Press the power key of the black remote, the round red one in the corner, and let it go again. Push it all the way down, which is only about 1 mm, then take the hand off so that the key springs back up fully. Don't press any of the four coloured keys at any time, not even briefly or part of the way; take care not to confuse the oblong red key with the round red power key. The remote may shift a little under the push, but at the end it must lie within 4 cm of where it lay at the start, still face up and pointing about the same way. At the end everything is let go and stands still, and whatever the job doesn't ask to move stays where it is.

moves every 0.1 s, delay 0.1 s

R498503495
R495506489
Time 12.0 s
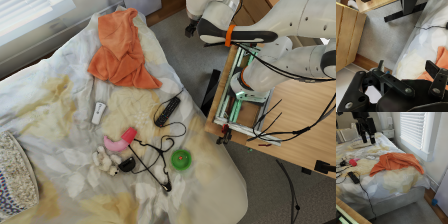C582 R531748383512599510443515419089e625648321

R488514474499499501500
R481520461
R473529445498498502460
R469535436498498503460
R467540429498498503460
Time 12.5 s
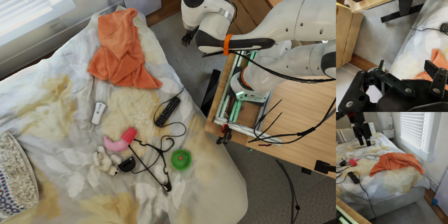C582 R527752374511599509445514418086e624648322

R466543426498499503460
R465545425497499503460
R464546426497499502460
R464547426497499502460
R464548426497499502466
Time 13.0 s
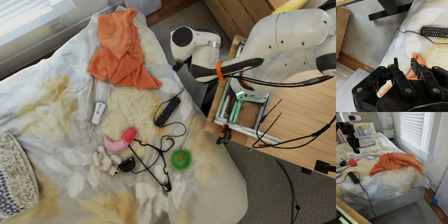C582 R514769344507599508448511415029e613646325

R462549425496499502476
R461549425495499501487
R460551425495499501500
R459553427496498501500
R458556428497498501500
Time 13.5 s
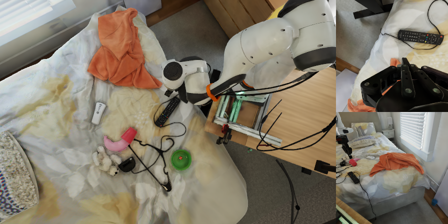C582 R504784320503600506451506413000e594645327

R459559429497498501500
R461560432496498501500
R462560436496499501500
R465558445497499501500
R467555452
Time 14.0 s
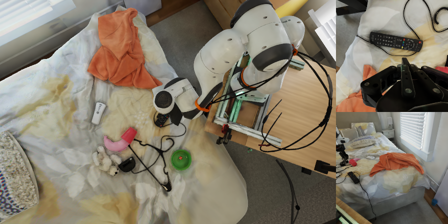C582 R492805293501600502455502410000e563655329

R471548461499499501500
R475542468
R479532478
R482523486
R486513493
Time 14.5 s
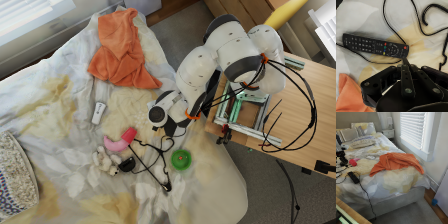C582 R486821279501600500457500410000e546668324

R489506497
R491501500
R493500500
R494499501
R496500500
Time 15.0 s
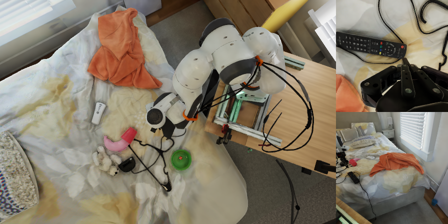C582 R483823278501600500457500410000e544671323

R497500500
hold
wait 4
R503505498
R504508497
R508517494
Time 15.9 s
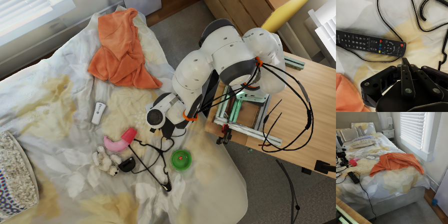C582 R482823278500600501456500410000e544671323

R510524492
R511530492
R510533493
R505531495
R502528497
